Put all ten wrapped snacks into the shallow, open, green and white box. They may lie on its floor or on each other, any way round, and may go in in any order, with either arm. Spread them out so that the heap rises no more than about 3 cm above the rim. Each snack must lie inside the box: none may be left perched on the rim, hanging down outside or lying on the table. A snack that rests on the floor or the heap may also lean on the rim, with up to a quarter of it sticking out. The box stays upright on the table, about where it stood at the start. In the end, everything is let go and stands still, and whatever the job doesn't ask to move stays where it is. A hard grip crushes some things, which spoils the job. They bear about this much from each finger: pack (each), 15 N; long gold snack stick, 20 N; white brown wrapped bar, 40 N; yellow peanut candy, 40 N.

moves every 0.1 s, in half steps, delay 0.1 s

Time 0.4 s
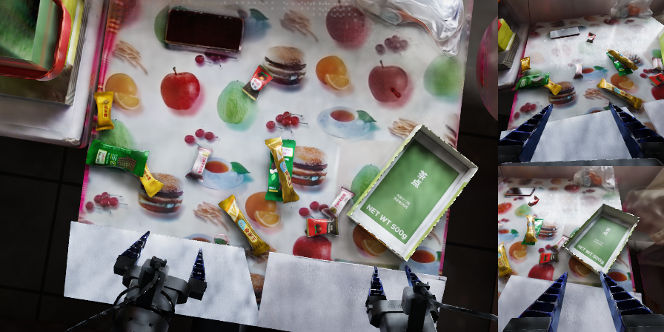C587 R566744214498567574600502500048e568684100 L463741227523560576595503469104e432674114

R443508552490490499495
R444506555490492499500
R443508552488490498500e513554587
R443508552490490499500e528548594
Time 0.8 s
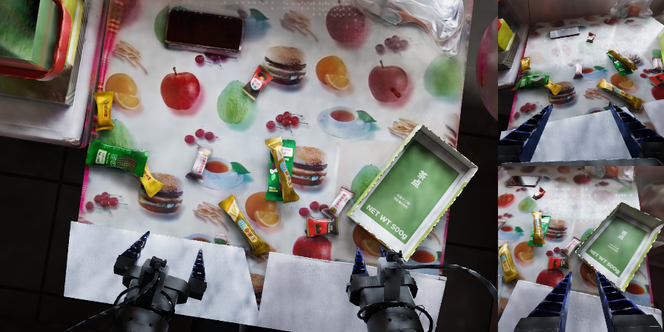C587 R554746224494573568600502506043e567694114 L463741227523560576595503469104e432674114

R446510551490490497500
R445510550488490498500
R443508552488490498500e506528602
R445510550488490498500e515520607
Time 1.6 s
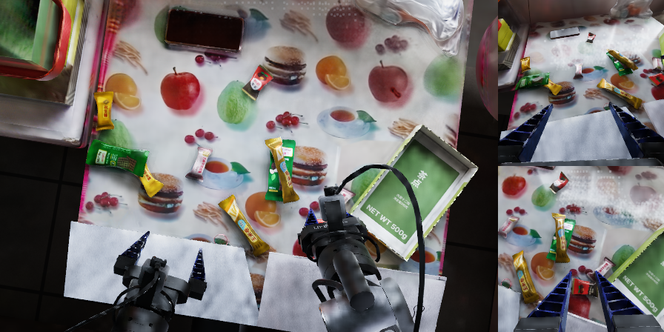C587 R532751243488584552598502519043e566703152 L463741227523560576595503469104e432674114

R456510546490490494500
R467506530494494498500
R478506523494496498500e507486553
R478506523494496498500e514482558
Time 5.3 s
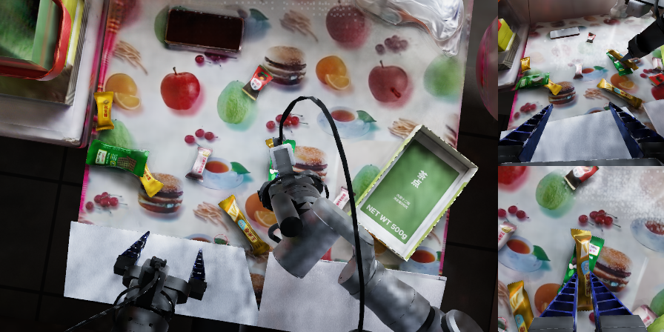C587 R518764258489590542596499527021e571690188 L463741227523560576595503469104e432674114

R500432503e524476528
R499408504e529468537
R498436509
R496478505
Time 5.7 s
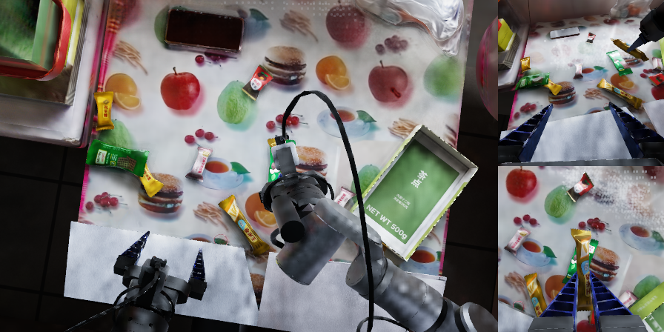C587 R517751259488590543596499527021e575688192 L463741227523560576595503469104e432674114

hold
hold
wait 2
R530480502500508500500
R557460504500518500500
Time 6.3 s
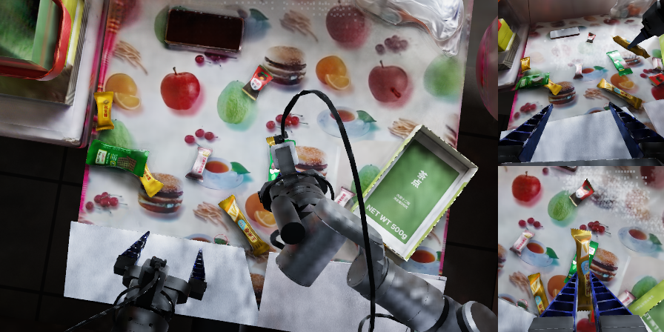C587 R520749258490590543597499525021e577687192 L463741227523560576595503469104e432674114

R574450505500524500500
R576446503500524500500
R577466505500526500500
R571486505502530501500e538492492
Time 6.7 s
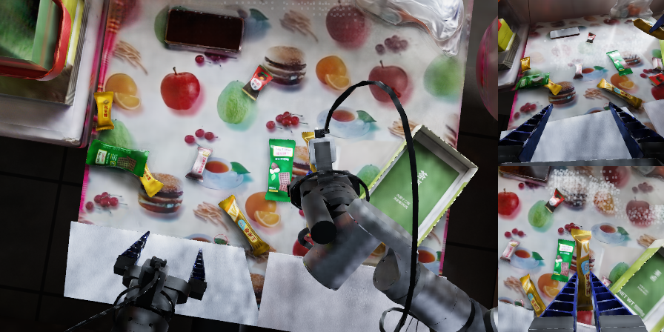C587 R535740260498590544600499507021e584685191 L463741227523560576595503469104e432674114

R544498500500518500500e527492496
R544504500500516500500
R557510501500526500500
R561514502500526500500
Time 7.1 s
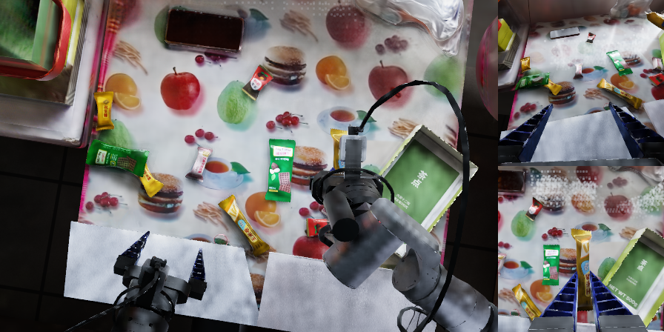C587 R547741260505590543599499489021e589685189 L463741227523560576595503469104e432674114

R557516501500524500500
R566520503500528500500
R558520502500524500500
R558520502500526500500
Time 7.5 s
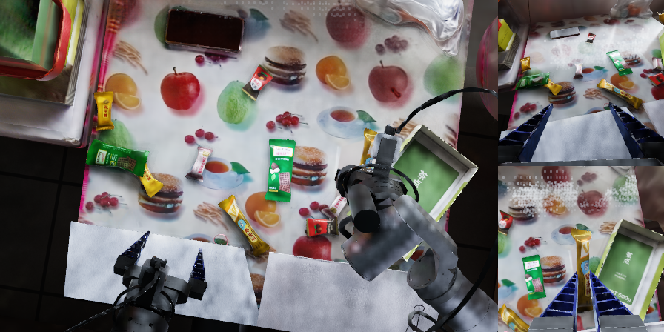C587 R558744260513590542596499472021e592685186 L463741227523560576595503469104e432674114

R564524502500530500500e518496491
R558522502500524500500e518494494
R557522501498524499500
R561526502500528500500
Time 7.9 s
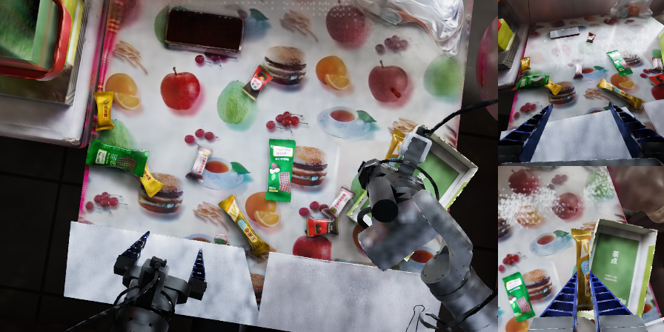C587 R570748260520590538589500454021e595685184 L463741227523560576595503469104e432674114

R557524501500524500500
R550532500500524500500
R543536502500524500500
R535536498498522499500
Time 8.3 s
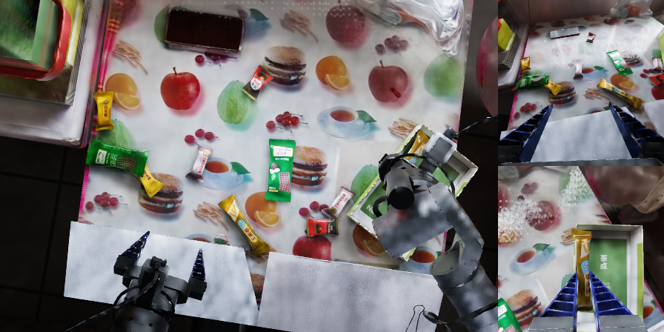C587 R581755260527590534579500439021e595686183 L463741227523560576595503469104e432674114

R520520501500512500500
R507520501
R504524501
R504526498500502500500
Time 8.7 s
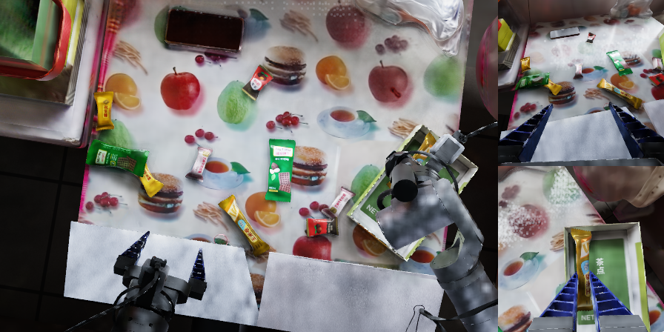C587 R584759261529590533576500435021e594687183 L463741227523560576595503469104e432674114

R503522500
R501518498
R501516498
R500514500498502499500
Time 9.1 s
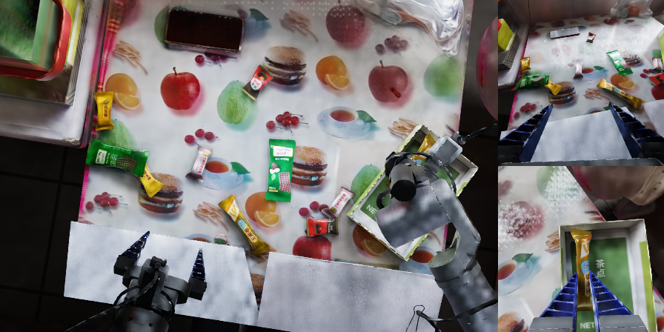C587 R584763261529590533575500434021e593688182 L463741227523560576595503469104e432674114

R501514498
R500510503
R500506503
R499504502502500501514
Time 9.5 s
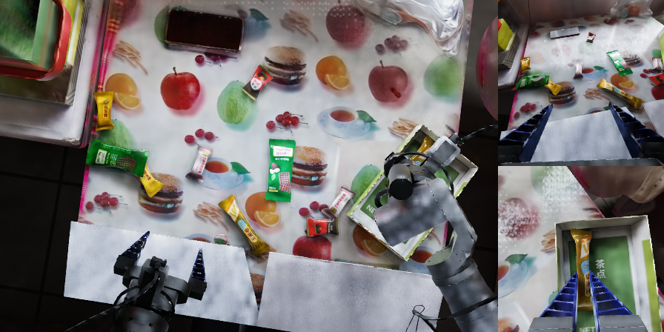C587 R585765260530590532574499433021e592688183 L463741227523560576595503469104e432674114

R497502503502500501512
R499502502500500500507
hold
hold
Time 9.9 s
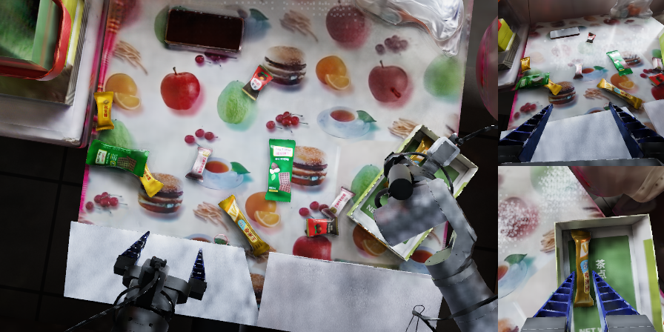C587 R585765260529590532574499433032e592688183 L463741227523560576595503469104e432674114

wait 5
R498472499
R497446497
R475428502503494500534
R449428502503486500534
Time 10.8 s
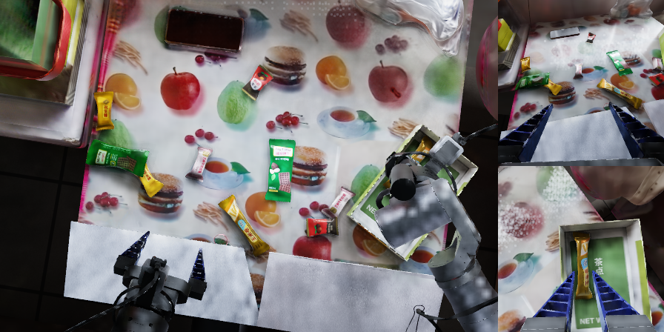C587 R583757260530590532575499434046e593687184 L463741227523560576595503469104e432674114

R425434502503480500520
R418442499503478497500
R415466499504476498500
R425486499504476498500
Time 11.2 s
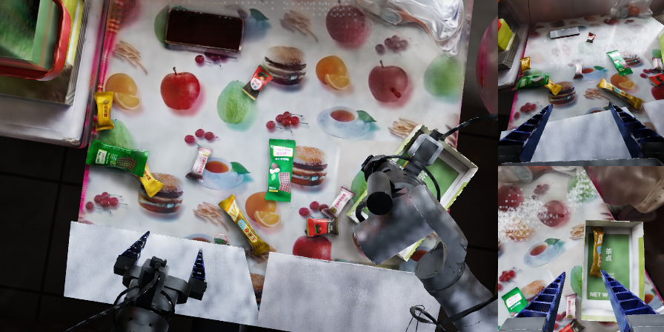C587 R567745260525589539584500446065e590686186 L463741227523560576595503469104e432674114

R433496496503478497500
R430502499504478498500
R429508498504476498500
R427512496504476498500
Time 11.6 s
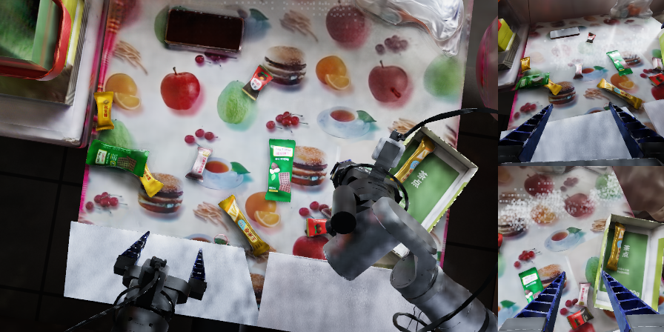C587 R553746260520587545592499461065e586687188 L463741227523560576595503469104e432674114

R450508497503484500500
R450510497503484500500
R440514499504480498500
R426518495504474498500e478498513
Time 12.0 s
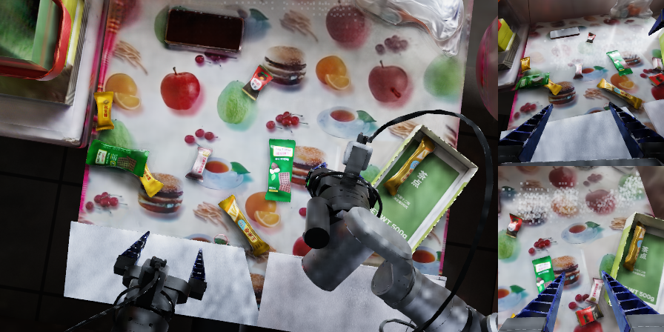C587 R540748260513586550596500474065e582688188 L463741227523560576595503469104e432674114

R456512497501484498500e491492514
R456514497501484498500
R443516499504480498500
R439518495503480500500
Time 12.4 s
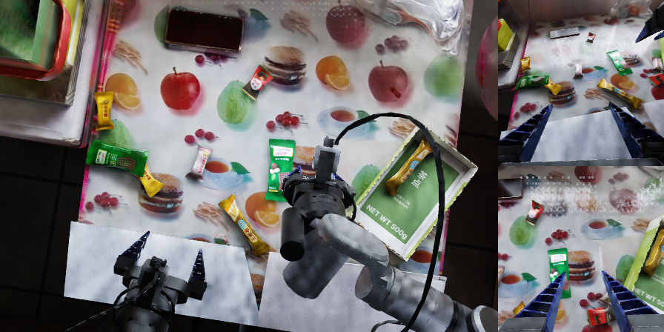C587 R529751259507584553599500488065e578688190 L463741227523560576595503469104e432674114

R454514498503484500500
R477508499501492498500
R483512499501494498500
R483516499501494498500e497492510
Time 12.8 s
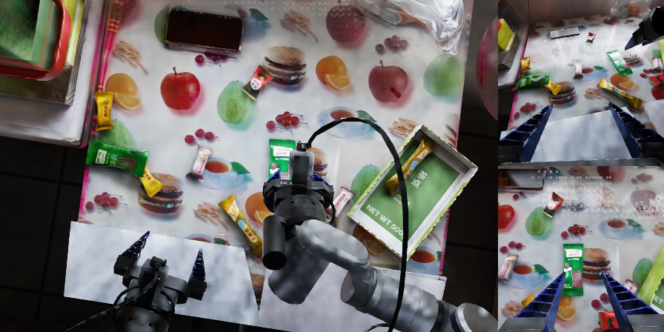C587 R522753260503583555600500495065e575688191 L463741227523560576595503469104e432674114

R481518497500494500500e498490512
R487512500500494500500
R491512498500496500500
R490510497500496500500
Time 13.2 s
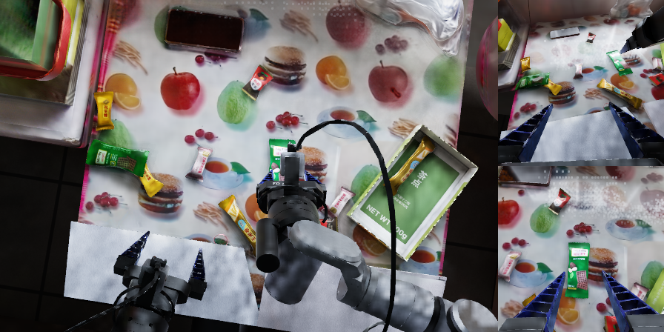C587 R519756259501583555600500499065e574687192 L463741227523560576595503469104e432674114

R491508498
R491508498501496498500e499490510
R490508499e500490513
R497508500
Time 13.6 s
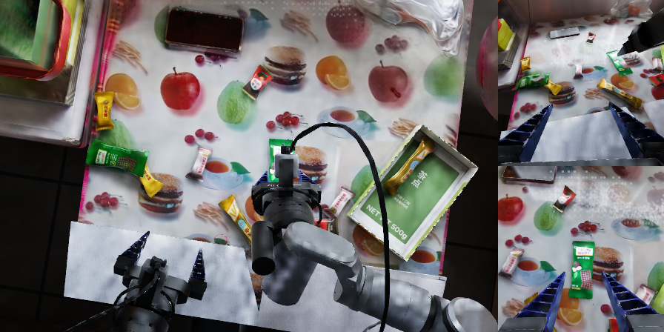C587 R516757259499583556600500502065e573687193 L463741227523560576595503469104e432674114

R498506499
hold
hold
hold
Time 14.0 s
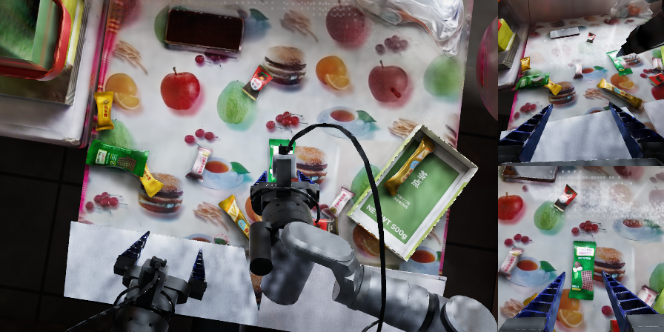C587 R516758259500583556600499502065e572686193 L463741227523560576595503469104e432674114

hold
R502524504
R504546511500498500500
R506552508
R506546502
R501530498497500500495
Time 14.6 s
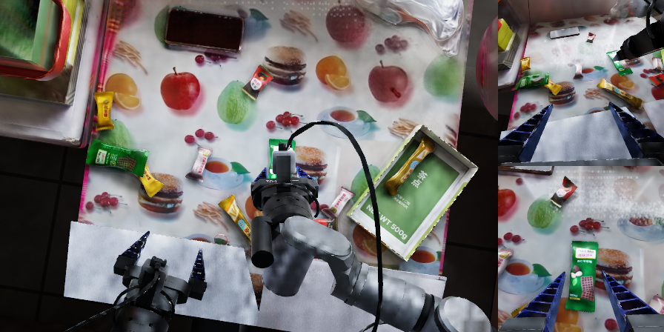C587 R516766261499583556600500503065e571687193 L463741227523560576595503469104e432674114

R504520495497500500495
R503510497500500500492
R500506497500500500492e500494506
R500504497500500500492e501494508
